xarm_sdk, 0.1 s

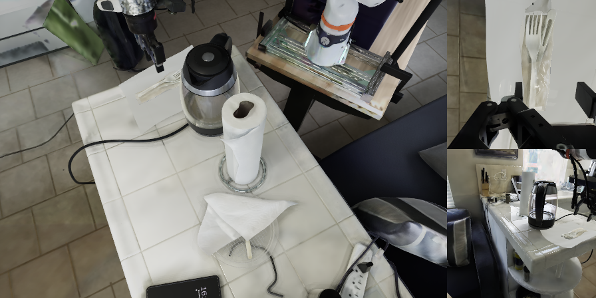R 591 -331 100, 8 13 -99, 34 93 15, 62. Camera 966 168 725, -37 -26 -89, -57 82 1
arm.set_servo_cartesian([591.0, -330.9, 100.2, 171.2, 1.6, 159.9])
arm.set_gripper_position(599)

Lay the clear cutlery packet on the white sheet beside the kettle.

arm.set_servo_cartesian([589.1, -335.2, 100.1, 172.0, 0.3, 159.4])
